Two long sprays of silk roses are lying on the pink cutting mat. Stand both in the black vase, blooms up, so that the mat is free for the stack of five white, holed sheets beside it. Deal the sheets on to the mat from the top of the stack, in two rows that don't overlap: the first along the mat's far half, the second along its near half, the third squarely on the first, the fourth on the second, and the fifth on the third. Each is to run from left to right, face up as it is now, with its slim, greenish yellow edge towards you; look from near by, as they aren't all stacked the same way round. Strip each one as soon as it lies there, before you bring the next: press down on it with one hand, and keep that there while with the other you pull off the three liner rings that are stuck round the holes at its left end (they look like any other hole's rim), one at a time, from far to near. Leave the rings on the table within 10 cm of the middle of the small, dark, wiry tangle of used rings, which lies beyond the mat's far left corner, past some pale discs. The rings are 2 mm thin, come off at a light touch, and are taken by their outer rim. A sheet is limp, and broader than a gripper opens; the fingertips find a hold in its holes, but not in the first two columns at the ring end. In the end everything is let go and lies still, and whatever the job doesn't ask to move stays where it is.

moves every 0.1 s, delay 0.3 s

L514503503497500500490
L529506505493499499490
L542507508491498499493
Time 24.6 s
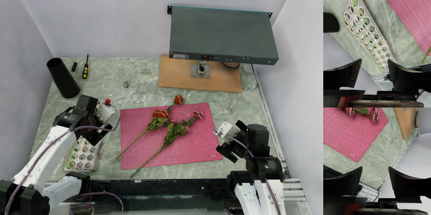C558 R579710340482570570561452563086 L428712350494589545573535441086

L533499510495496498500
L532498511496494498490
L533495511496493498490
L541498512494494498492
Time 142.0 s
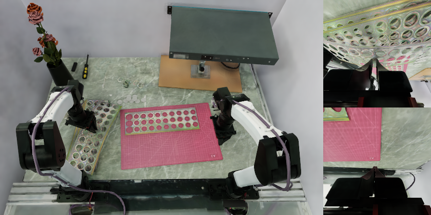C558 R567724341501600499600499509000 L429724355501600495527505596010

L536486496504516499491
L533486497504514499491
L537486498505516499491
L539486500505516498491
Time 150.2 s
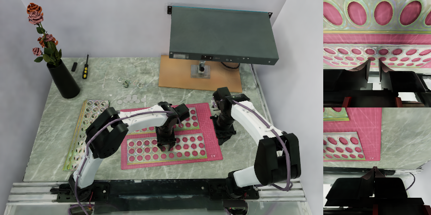C558 R567724341501600499600499509000 L508739342498600498599502510025

L503472503
R486503499 L489474507502507498506
R471507498 L475475512502514497506
R470507499 L475475512503515496505
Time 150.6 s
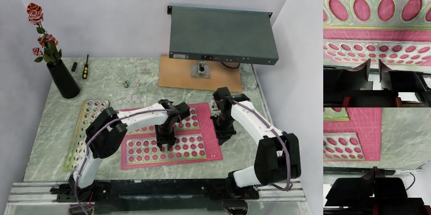C558 R567724341501600499600499509000 L507735341496600497599504510025

R464509499 L466475515503518496507
R463509501501504501500 L464476517503521496507
R468507502501504501500 L470479513503520496505
R463507502502504501500 L468481515503520496507
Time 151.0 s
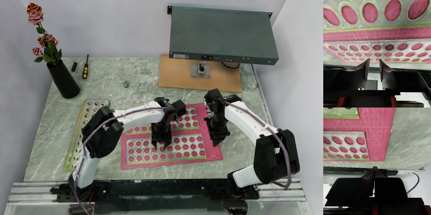C558 R560726340501600498599499512000 L501733343495600496600505501032

R460507503502504501500 L466482515503521496506
R464505503502504501500 L471483513503519496500
R463506502502503501500 L471486512504516496500
R466506502502504502500 L474490509504513496500
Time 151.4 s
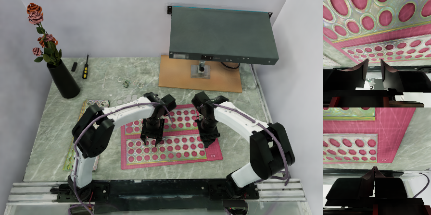C558 R551729339502600498599498511000 L491731346495600495599504485041

R466506502501504502500 L475493507504511496500
R475504502501503501500 L484491508504507496500
R479503502501503501500 L488491509505505495500
R482502501501502501500 L490492508505504495500
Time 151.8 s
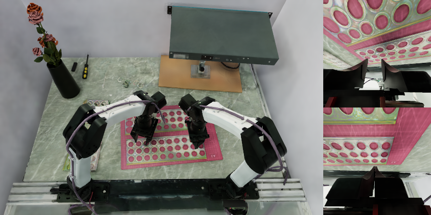C558 R541731339502600498599498510000 L481731347495600494596503472043

R482502500 L488493506505503496500
R483503500 L489493506505502496500
R486502500 L492492507505502496500
R489501501 L495491508505501496500
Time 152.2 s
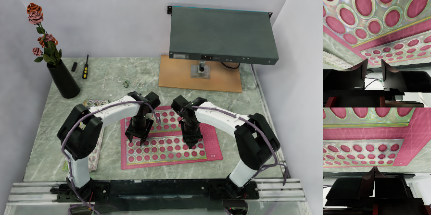C558 R535732339502600499600498509000 L476733347495600494595502468043

R489501501 L495491508505501497500
R488501501 L495492507505501497500
R488502500 L493492506505501497500
R489501500 L495491507505501497500
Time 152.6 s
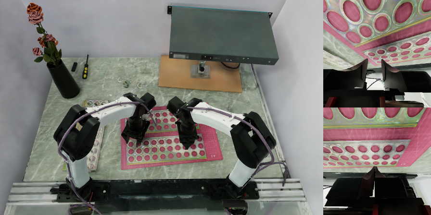C558 R531733339502600499600498509000 L472734347496600494595502468043

R492501500 L497489508505501497500
R495500501 L500488508505501497500
R496500501 L501488507505501497500
R496500500 L501488507504500497500
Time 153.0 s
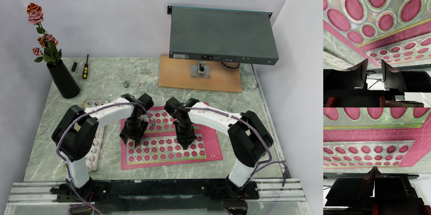C558 R529733339502600499600498509000 L470735346496600494595502467043

R496500500 L501488507504500497500
R496500500 L500489506504500497500
R497500500 L501493505503500498500
L501496503
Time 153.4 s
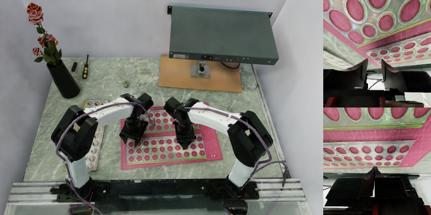C558 R529733339502600499600498508000 L470735347497600495594502467043

hold
hold
hold
hold
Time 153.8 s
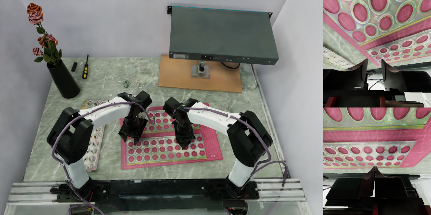C558 R528733339502600500600498508000 L470732348499600498594500467043

R499507498 L500507501
R498513497 L499512501
R498514497 L499513501
R501516495 L497516499
R505517494 L496518497
R506516493 L496518496498500502500
R506516494 L496519497498500502500
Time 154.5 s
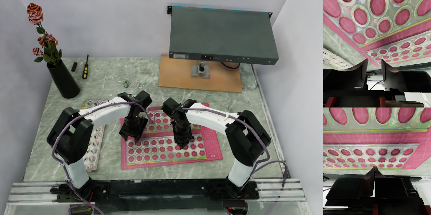C558 R526735340500600501600500509000 L471733349500600500594500467043

R506516494 L496519497498500502500
R506514494 L496518496497500502500
R507511493 L496518496497500502500
R506508493 L497517496497500502500
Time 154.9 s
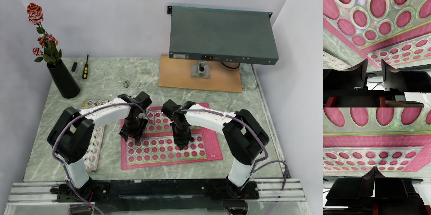C558 R526738340500600501600500509000 L471735349501600501594500467043

R506507493 L496516495497500502500
R507506493 L496514495497500502500
R507506492 L496512495497500502500
R507505493 L496511495497500502500
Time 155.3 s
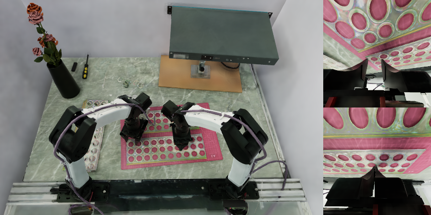C558 R526740340500600502600500508000 L471737350501600501594500467043

R505504495 L495511494497500502500
R505503495 L496510494497500502500
R505503495 L496509494497500502500
R505503495 L498505497
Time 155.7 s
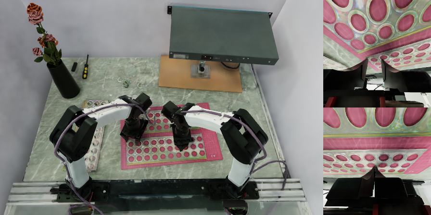C558 R526740339500600501600499508000 L471738350501600501594500467043

R505504495 L498505497
R505503495 L498505497
R505503495 L498505497499500501477
R505503495 L498505497499500501477
R505503495 L498505497499500502482
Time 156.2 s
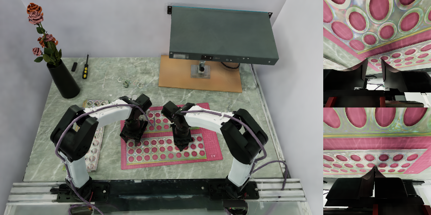C558 R526740339500600501600499508000 L471739349500600500594500467043

R505503495 L499505497499499501490
R505503495 L499505497499499501490
R505504495 L499505497499499501490
R505503495 L499497497
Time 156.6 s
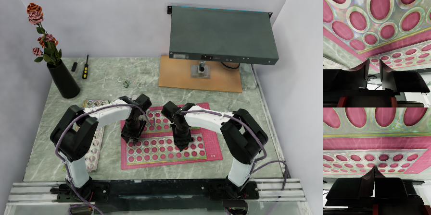C558 R526740339500600501600499508000 L470739349500600500594500467030

R505503495 L500490497
R505503495 L500482498
R505503495 L501475499
R505503495 L501469504
R505503495 L500467508501499500490
R505504495 L499469522504499499490
R505503495 L497473536508499497490
R505503495 L497478534508499497490
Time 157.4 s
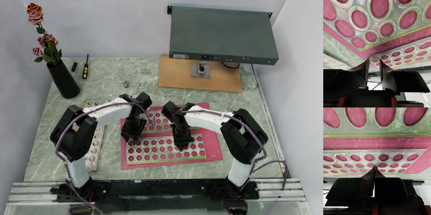C558 R526740339500600501600499508000 L471736349499600498594501467030

R505503495 L497485538508500498490
R505503495 L497489540508500499490
R505503495 L498490547509500498490
R505503495 L497489552511500498490
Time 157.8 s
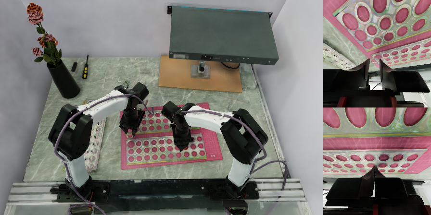C558 R526740339500600501600499508000 L469730357501600503595500469030

R505503495 L498487554513500497490
R505503495 L500487555514501497490
R505503495 L501487555514501496490
R505503495 L501487557514500496490
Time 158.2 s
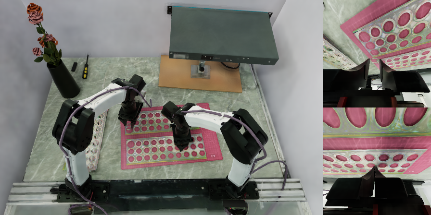C558 R526740339500600501600499508000 L467729370502600509596500471030

R505503495 L500486557514500496490
R505503495 L500486558514500496490
R505503495 L500485558514500496490
R505503495 L501485557514500496490
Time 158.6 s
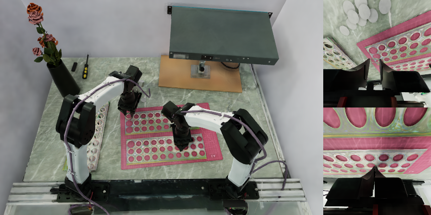C558 R526740339500600501600499508000 L466729383504599517596500472030

R505503495 L501484557514500496490
R505503495 L501484557514500496490
R505503495 L501483557514500496490
R505503495 L501485558514500496490
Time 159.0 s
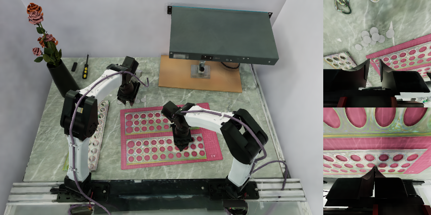C558 R526740339500600501600499508000 L464728397507597525596501473030

R505503495 L501487557514500496490
R505503495 L502488544512500496490
R505503495 L503494535510501497490
R505503495 L504497529508501497490
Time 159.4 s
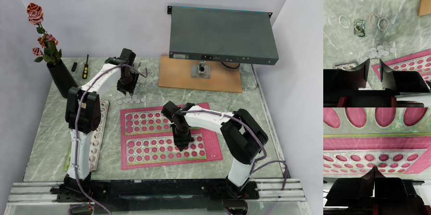C558 R526740339500600501600500508000 L462728412508594534597501474030

R505503495 L506500529508501497490
R505503495 L505503528507501497490
R505504495 L505500523507501497490
R505503495 L505495521507501496490
